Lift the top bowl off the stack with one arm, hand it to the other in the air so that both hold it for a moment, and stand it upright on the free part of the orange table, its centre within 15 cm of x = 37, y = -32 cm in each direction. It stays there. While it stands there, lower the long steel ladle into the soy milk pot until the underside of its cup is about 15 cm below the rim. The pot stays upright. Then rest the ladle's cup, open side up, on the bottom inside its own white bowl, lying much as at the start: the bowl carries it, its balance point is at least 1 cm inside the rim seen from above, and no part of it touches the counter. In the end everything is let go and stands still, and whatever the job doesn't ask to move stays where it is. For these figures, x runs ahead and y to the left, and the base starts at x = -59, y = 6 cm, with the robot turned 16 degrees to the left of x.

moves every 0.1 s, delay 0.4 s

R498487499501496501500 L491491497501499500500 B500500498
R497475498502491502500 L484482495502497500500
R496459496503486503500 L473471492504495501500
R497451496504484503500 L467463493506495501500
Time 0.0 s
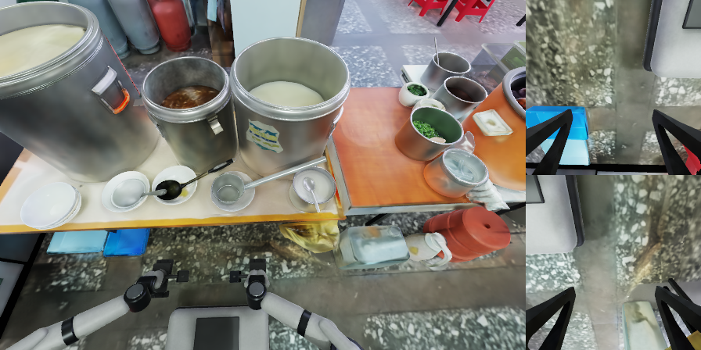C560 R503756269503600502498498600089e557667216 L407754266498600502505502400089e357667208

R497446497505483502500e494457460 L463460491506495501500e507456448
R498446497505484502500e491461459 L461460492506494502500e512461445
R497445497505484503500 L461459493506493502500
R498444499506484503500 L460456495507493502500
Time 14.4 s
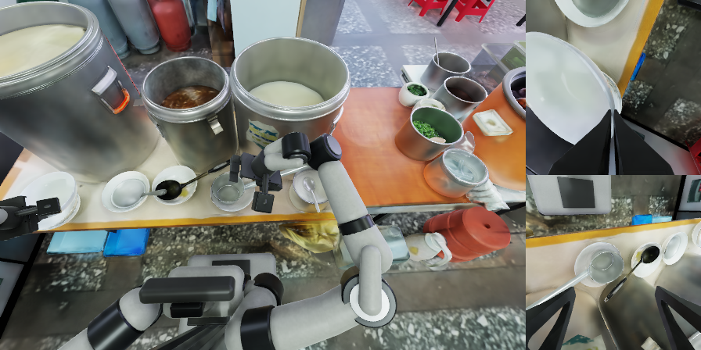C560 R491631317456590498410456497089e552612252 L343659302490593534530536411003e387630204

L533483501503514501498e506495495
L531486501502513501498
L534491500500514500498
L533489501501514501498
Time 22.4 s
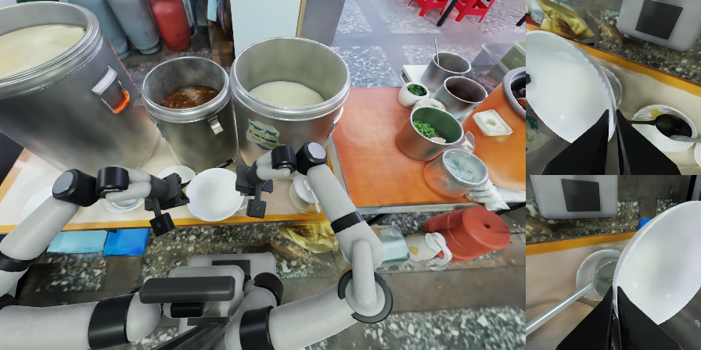C560 R489646318459591495409459498004e551612254 L450644310539591511413541473016e376619239

hold
L500498499500500500512
L499497499500500500512
L496490499500500500514
L493485499500500500508
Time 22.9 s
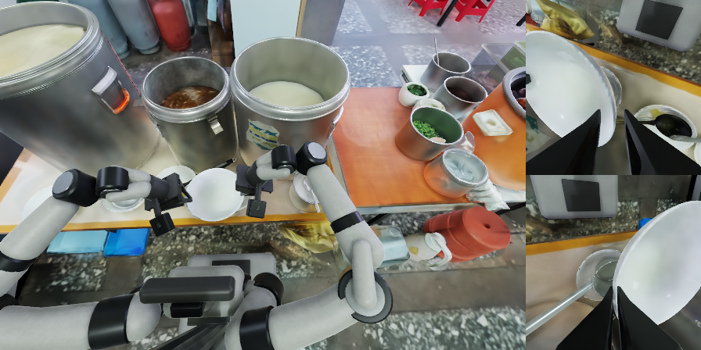C560 R489647318460591495409459498004e551612254 L450644310539591511413541473026e376619239

R513499499500503500496 L490476497500500500509
R527498498500507500496 L488472496500500500506
R538498496500510500496 L488472496500500500508
R539497496501511500496 L489476496500500500506
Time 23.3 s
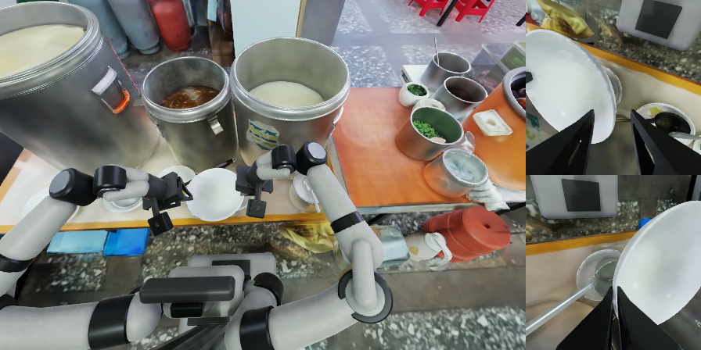C560 R489647318460591495409459498004e552613252 L449641310539591512413541473044e376619238

R539497497501511500496 L491478496
R539497497501510500496 L491478496
R539497497501511501496 L491477496
R539497496501511501496 L491477497
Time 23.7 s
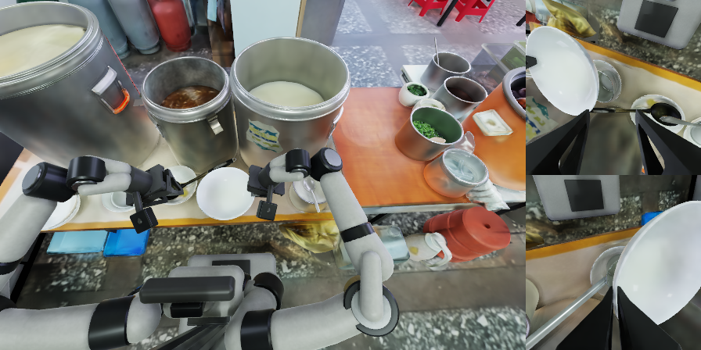C560 R498646317459591499409459506004e554615248 L445632308539591512413541473052e377618237

R539497496500511500496 L491478497
R540496497500510499496 L490475496
R538491497501510501496 L489473496
R538492498501511501496 L489475497497501501500
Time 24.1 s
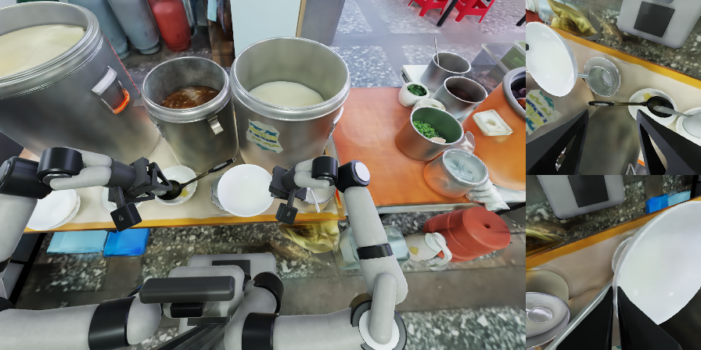C560 R513646317458591506411458518004e557618240 L441623307539591513413541473054e377617237

R539493498501511501496 L488478498496500501500
R539493498501511501496 L487482500494499501500
R539493500500512501496e501494493 L487483501494499501500e552441470
R539497501500512500496e501490496 L487487502494498502500e555441472
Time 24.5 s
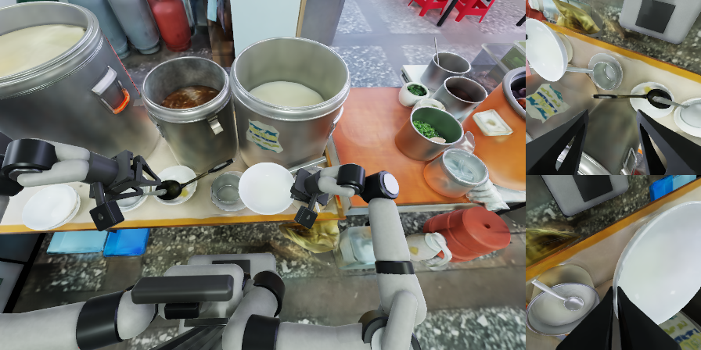C560 R528646316460591512414458530004e559616233 L438613306540590517413543475054e377610234

R539500501500512499496 L488490505494497503500e546444483
R538497504500512500496 L489485504496497503500
R537494507500513501496 L490480500
R534495508500512501496 L492481498
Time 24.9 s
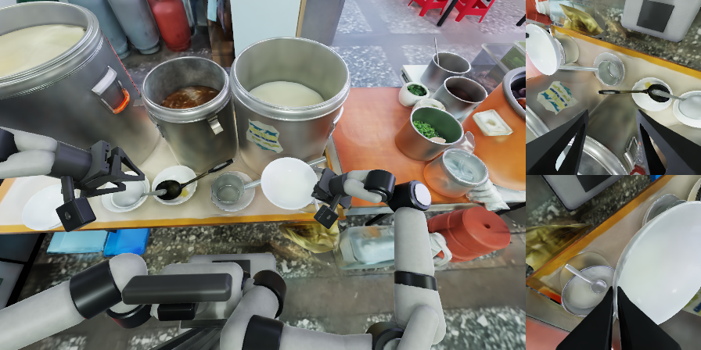C560 R543644317461590520421457543004e559611230 L434603303541590516413544477054e381597228

R534496510499513500496 L492482498
R535496513499515500496 L493483497
R529496512499512500496 L494485497
R528497514499512500496 L494487498
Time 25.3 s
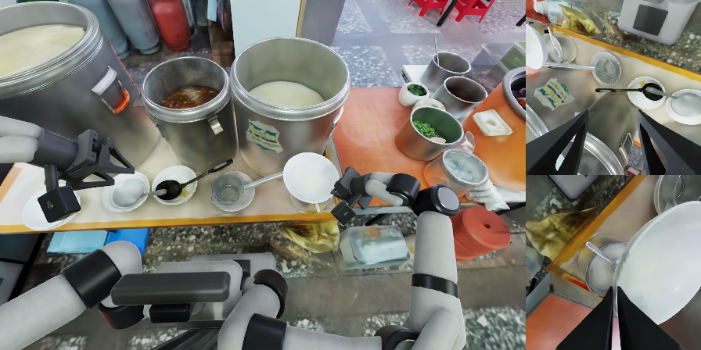C560 R558645320465590527429456555004e560604230 L431598304540591514413542473054e392582224

R530499518499514500496 L495489498
R526500516499512500496 L496492498
R524500518499512500496 L496494498
R526501523500514499496 L496495498
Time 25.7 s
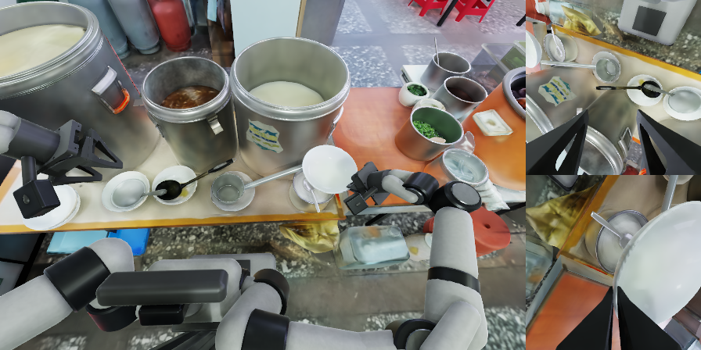C560 R571644325470589533441455567004e560596234 L429592303540591514413542473054e392575223

R522500520499512499496 L498496499
R520499520499511500496 L499498499
R523498525500513500496
R520500523500512500496
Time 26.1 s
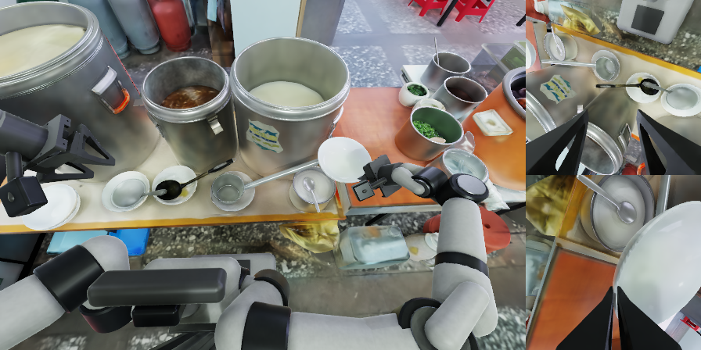C560 R581645333477589538455455577004e561590240 L427588303539591514413541473054e394570222

R518501523499511500496 L499502499
R522500526500513500496 L499502499
R519500523500512500496
R518504521499511501496
